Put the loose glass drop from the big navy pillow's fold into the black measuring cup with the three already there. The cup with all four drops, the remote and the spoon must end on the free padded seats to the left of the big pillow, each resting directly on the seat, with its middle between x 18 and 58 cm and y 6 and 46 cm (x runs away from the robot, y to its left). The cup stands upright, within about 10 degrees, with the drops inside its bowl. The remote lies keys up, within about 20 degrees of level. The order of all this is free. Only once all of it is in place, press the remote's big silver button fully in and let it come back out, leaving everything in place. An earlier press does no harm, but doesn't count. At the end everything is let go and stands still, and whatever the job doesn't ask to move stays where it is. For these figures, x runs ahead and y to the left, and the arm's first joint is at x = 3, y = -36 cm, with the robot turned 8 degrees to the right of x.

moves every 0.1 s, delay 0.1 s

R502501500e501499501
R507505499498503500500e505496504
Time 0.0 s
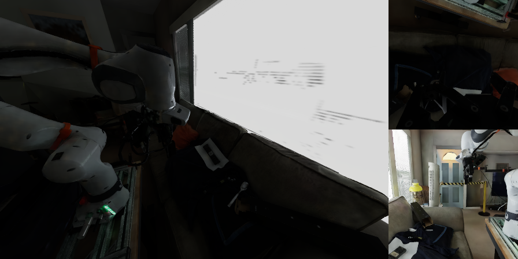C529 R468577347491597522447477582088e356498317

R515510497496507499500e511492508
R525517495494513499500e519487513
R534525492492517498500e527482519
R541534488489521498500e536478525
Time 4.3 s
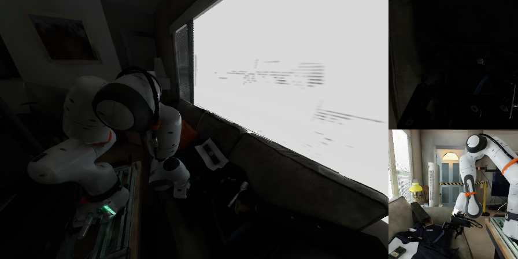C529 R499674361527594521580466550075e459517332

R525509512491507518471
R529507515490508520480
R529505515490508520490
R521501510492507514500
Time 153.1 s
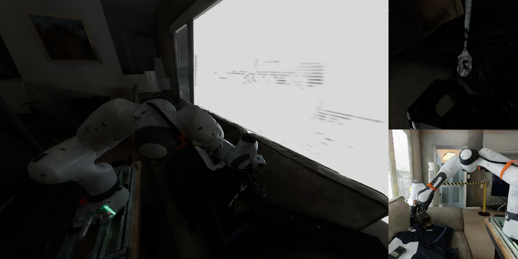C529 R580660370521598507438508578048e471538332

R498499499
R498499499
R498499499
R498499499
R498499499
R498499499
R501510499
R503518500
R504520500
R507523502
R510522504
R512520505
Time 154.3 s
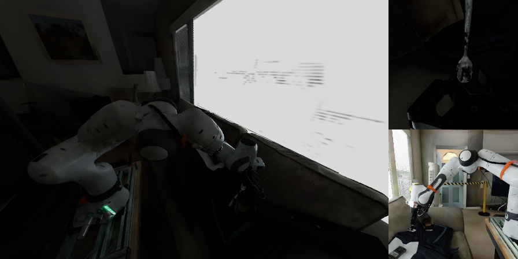C529 R579664369519598506438507578048e471540332

R513518505
R513516505
R513515504
R512514504
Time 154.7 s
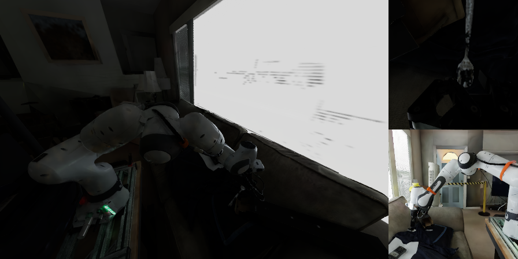C529 R580669369518598506438507578048e473544333

R512514504
R512514504
R512512504
R511509504
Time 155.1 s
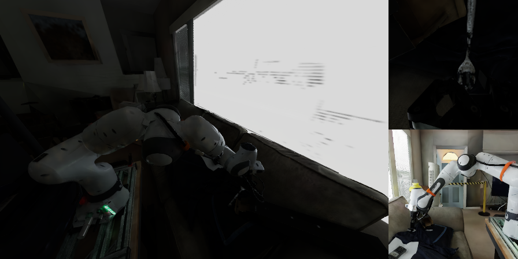C529 R580671370518598506438507578048e473547333

R510506503
R509505503
R509504503
R509504503
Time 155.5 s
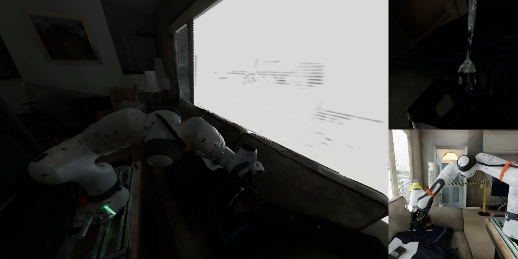C529 R581672370519598506438507578048e474548334

R508504503
R506504502
R505504502
R504504501
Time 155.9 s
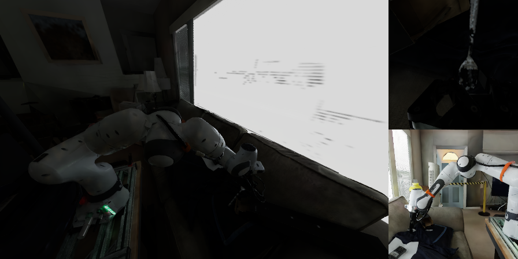C529 R582672370519598506438507578048e474549334

R503503501
R503503501
R503503501
R503503501
R503502501
R502502501
R502502501
R502502501
R502502501
R502502501
R502502501
R502502501501499499460
R502502501501499499460
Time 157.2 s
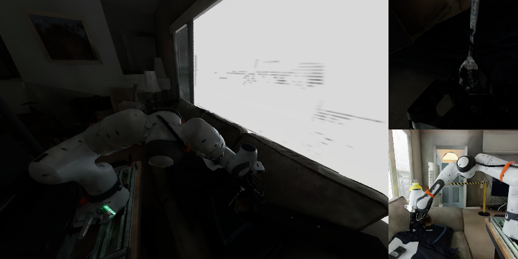C529 R582672370520598506438507578045e474549334

R502503501501499499460
R500505500501500500463
R500504500501500500463
R500504500501500500463
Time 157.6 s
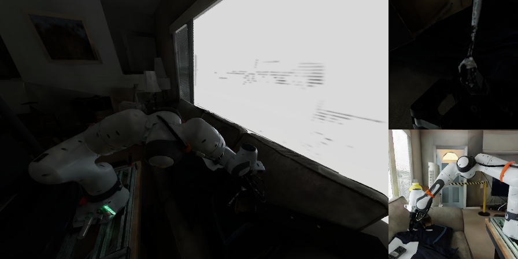C529 R583672370520598507438508578038e474549334

R499504500
R499504500
R499504500
R499504500
R499504500
R499504500
R499504500
R499504500
R499504500
R499504500
R499504500
R499504500
R499504500
R499504500
R499504500
R499504500
R499504500
R497492499
R494480499
R488467501
R482454502
R481457502
R478466500
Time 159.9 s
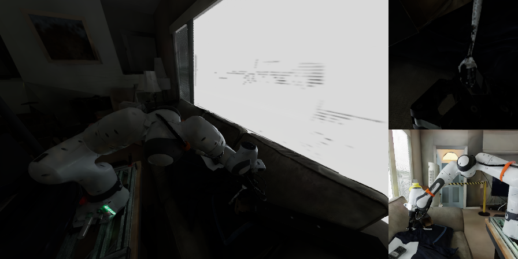C529 R584666372523597508437509577037e473546334

R478478497
R479486496500501503490
R480491497500501503490
R482495499500501503490
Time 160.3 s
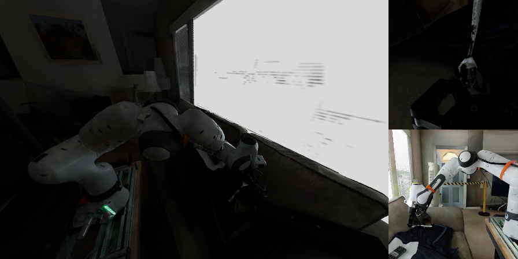C529 R583661371523597508438509578037e471540333

R484500502
R488504504
R494505503
R499504502
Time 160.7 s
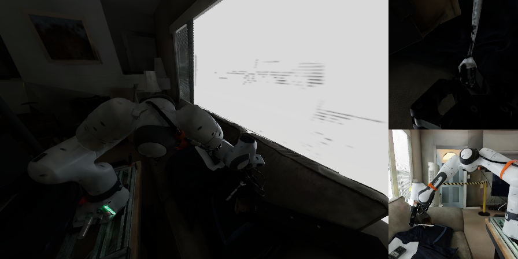C529 R579660371521597508438507578037e470537332

R503502500
R504501500
R504501500
R504501500
R504501500
R504501500
R504501500
R503501500
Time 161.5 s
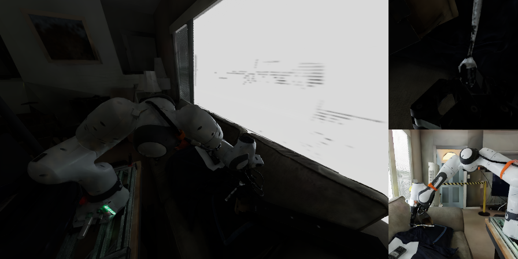C529 R578660371521598508438507578037e470537332

R502502500
R502503500
R501503500
R501503500
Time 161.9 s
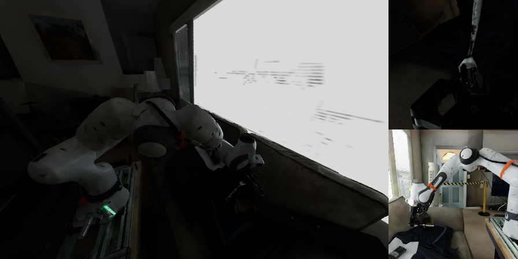C529 R579660371521598508438507578037e470537332

hold
hold
hold
hold
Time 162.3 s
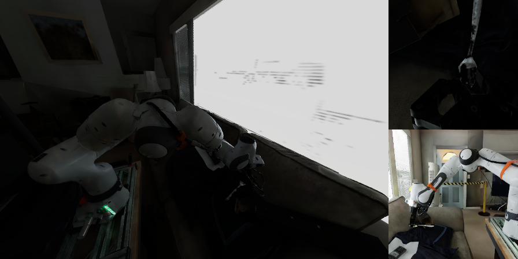C529 R579661371521598508438507578037e470538333

hold
R488495509500497500490
R477492518500495501490
R466488526500493501490
R457483531500492501490
R453479530500491500490
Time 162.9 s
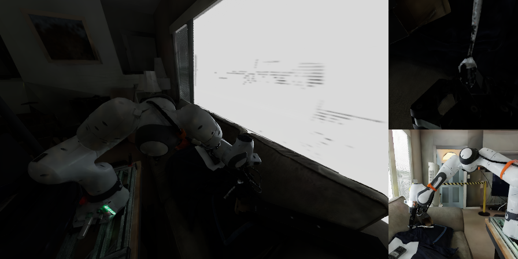C529 R575661376519598508435506576037e470537334

R461480520500493499490
R460480518500493499490
R458481518500493499490
R454481522501493499490
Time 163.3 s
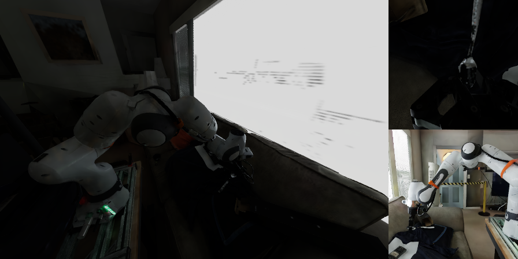C529 R566657385517598510430505571037e467530336

R461483518501494499490
R460484519500494499490
R458484520500494498490
R454484525501493498490
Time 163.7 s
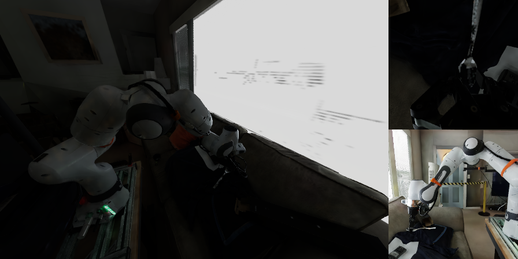C529 R557655393515598511425504566037e464524337

R461486520501495498490
R459487520501495499490
R458487520500494498490
R455488524500493498490
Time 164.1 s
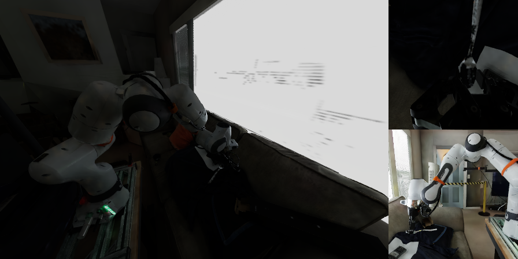C529 R547653401514598513421503562037e461520339

R462489518500495498490
R460489520501494499490
R459490520501494499490
R455490524501493499490
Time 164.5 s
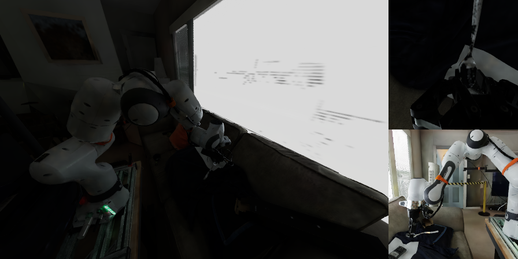C529 R538652408512598514418502557037e459517342

R463491518501494498490
R462492520501494498490
R460492520501493498490
R456493523501493498490
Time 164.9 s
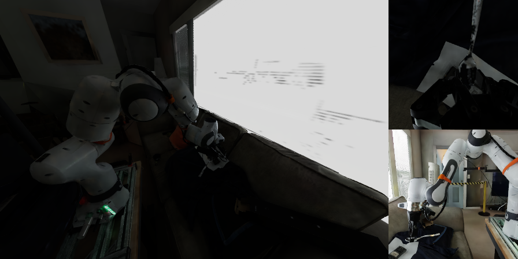C529 R529652416510598515414501551037e457516344

R463493518501494498490
R462493519501494498490
R461493520501494498490
R457494524502493498490
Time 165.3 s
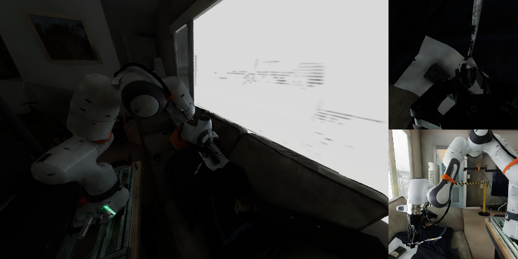C529 R520653422509598516411501546037e456514347

R463493518502495498490
R462493519502495499490
R461493520501494499490
R458493523501493498490
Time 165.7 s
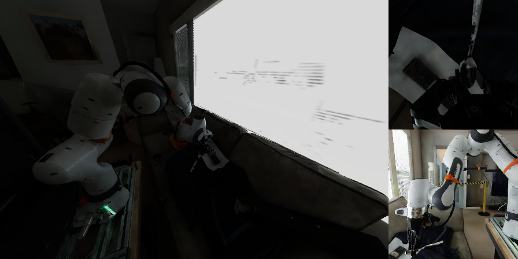C529 R510654431507598517408500540037e454514351

R465493518501495498490
R463493519502494498490
R462493520502494498490
R458494522502493499490
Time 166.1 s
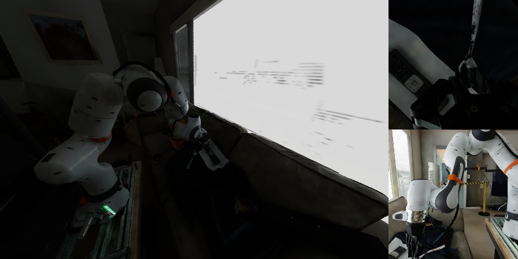C529 R501654439506598518406499534037e453513355

R465493517502495499490
R463493519502494499490
R462494520502494498490
R458495523502493499490
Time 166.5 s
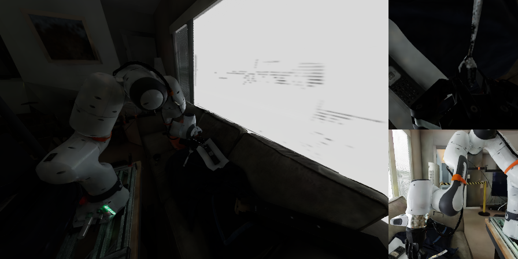C529 R492654446504598518404499528037e452513358

R465495518502495499490
R464495519502494499490
R463496521502494499490
R459496524503493499490
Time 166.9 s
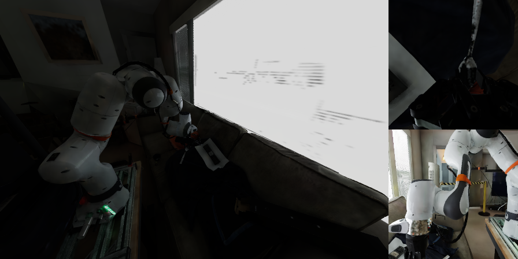C529 R483655453503598518402499522037e450513363

R465496520503495500490
R464497521503494500490
R463498523503494500490
R460500527503493501490
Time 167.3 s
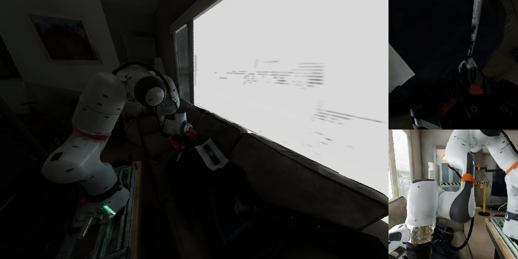C529 R473654460502598519401499516037e448514367

R466500523503495501490
R466501525503494501490
R466501527503494501490
R462502531503493501490
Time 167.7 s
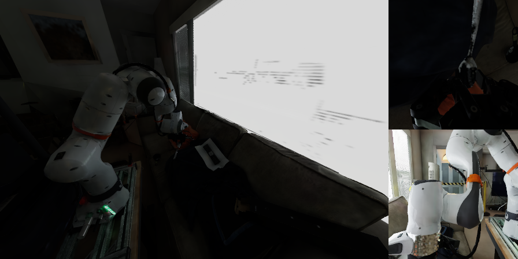C529 R463655467500598519400498509037e446515371

R469501525503494501490
R468503526502494501490
R467505527502494501490
R463507529502493501490
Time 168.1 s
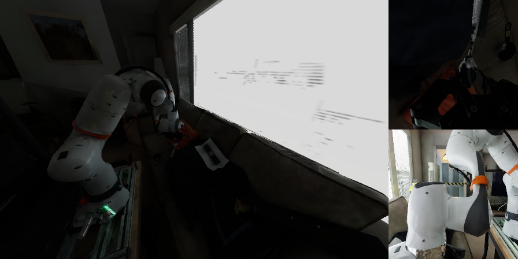C529 R455656474498598521400497504037e445517375

R469506524501494500490
R469508524501494500490
R469509525501494500490
R467512528501493500490
